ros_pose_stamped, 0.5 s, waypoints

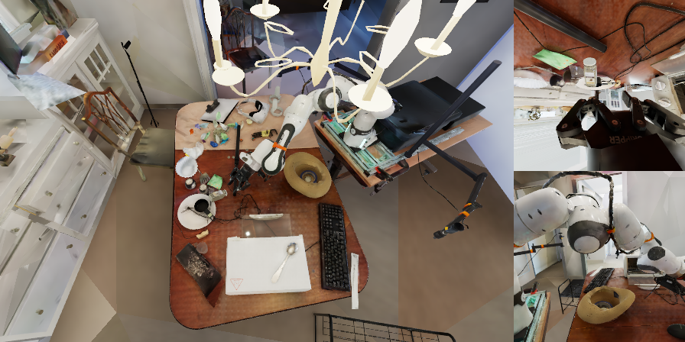R 864 -6 133, 78 14 -61, -16 99 1, 58. Camera 991 578 1195, -24 -49 -84, -90 43 0
pose: {position: {x: 0.8637, y: -0.0057, z: 0.1331}, orientation: {x: -0.069, y: 0.894, z: 0.042, w: 0.440}}
gripper: {position: 0.0580}

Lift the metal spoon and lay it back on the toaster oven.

pose: {position: {x: 0.7878, y: 0.1916, z: 0.2100}, orientation: {x: -0.151, y: 0.900, z: 0.068, w: 0.404}}
gripper: {position: 0.0573}
